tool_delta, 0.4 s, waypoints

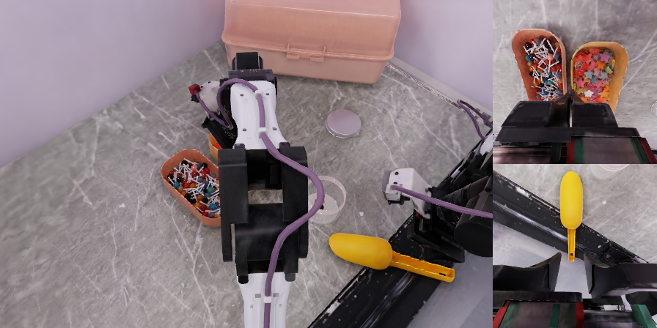R 312 638 292, -37 92 12, 29 -1 96, 52. L -31 670 489, -35 90 26, 69 6 72, 2. Camera 742, 0 81 58, 100 0 0

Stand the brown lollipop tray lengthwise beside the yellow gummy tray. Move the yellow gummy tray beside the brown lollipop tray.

R495492523500504504501 L507514511491505499498
